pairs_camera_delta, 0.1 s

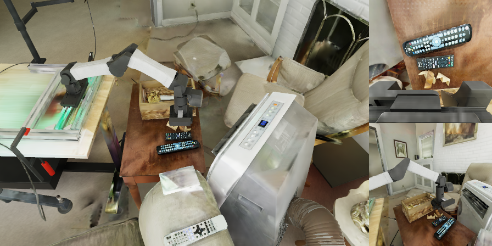R -13 -30 1179, 1 66 75, -100 -1 3, 56. Camera 943, 0 -67 -74

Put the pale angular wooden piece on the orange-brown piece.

position x=-19 y=-4 z=+5 rotation rx=-1.0 ry=-11.8 rz=-13.6
